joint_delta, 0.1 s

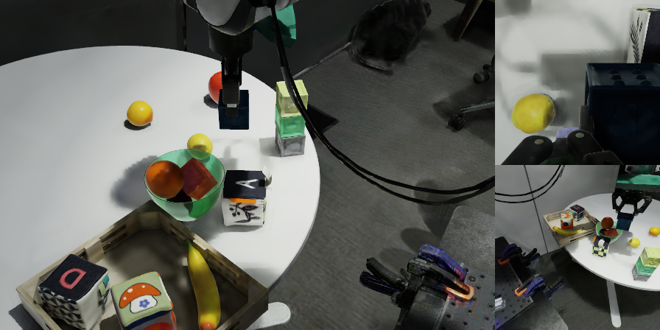R joints -25 25 9 -108 -6 134 -42, 609 -188 215, 1 -2 -100, -49 87 -2, 52. Camera 149 545 830, 38 -64 -66, -86 -51 0

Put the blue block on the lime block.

R459486499504514478419461
